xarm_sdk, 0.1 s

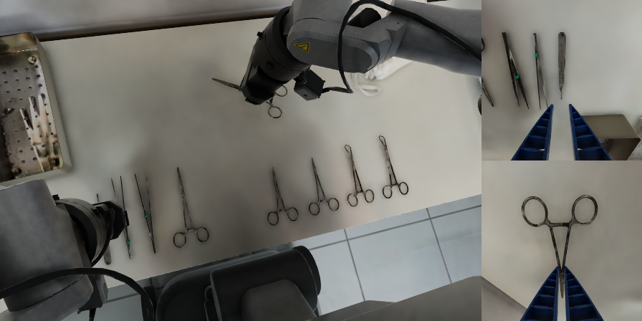R 431 -13 56, 8 14 -99, -87 48 0, 7. L 241 299 78, 13 0 -99, -2 100 -1, 21. Camera 191 172 703, 14 -22 -97, -23 -96 18
right.set_servo_cartesian([431.3, -13.1, 56.0, 179.9, 9.4, -119.0])
right.set_gripper_position(56)
left.set_servo_cartesian([240.9, 299.4, 77.7, -179.7, 7.7, -179.0])
left.set_gripper_position(178)

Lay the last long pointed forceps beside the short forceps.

right.set_servo_cartesian([385.6, -1.1, 56.1, 180.1, 9.1, -131.5])
right.set_gripper_position(0)
left.set_servo_cartesian([241.2, 299.4, 77.7, -179.7, 7.7, -179.0])
left.set_gripper_position(188)
